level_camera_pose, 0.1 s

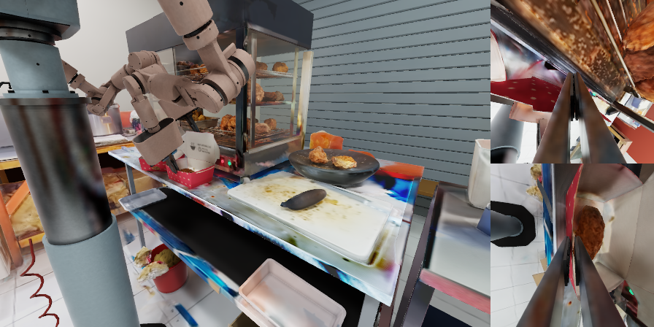R -268 268 745, 13 89 43, 57 -42 70, 5. L -210 153 909, 47 88 2, 88 -47 -5, 0. Camera 335, 0 31 95, 100 0 0
R433567436513589543557458570005 L447538477547588502588453495000

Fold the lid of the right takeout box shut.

R433567436513589543557458570003 L446538475547588502588453495000
